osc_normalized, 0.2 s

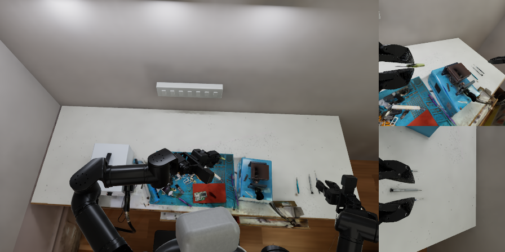R 392 -600 137, 66 -2 -75, -1 -100 2, 31. L 452 -76 259, 34 -69 -64, -68 29 -67, 8. Camera 65 32 1353, 45 3 -90, 5 -100 -1

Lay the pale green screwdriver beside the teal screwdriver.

[0.000, 0.000, 0.000, 0.000, 0.000, 0.000, 0.30, -0.059, -0.344, 0.118, 0.034, -0.172, -0.128, 1.00]
